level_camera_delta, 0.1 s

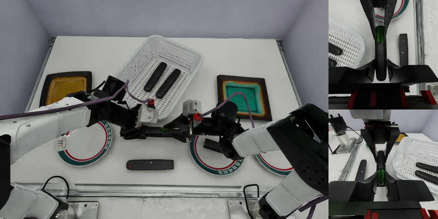R 14 605 247, -99 10 7, 7 -1 100, 20. L -60 626 251, 74 67 -5, -7 0 -100, 35. Camera 707, 1 88 47, 100 -1 0

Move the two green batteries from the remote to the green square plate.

R502496504476502501487 L501499500500501499465
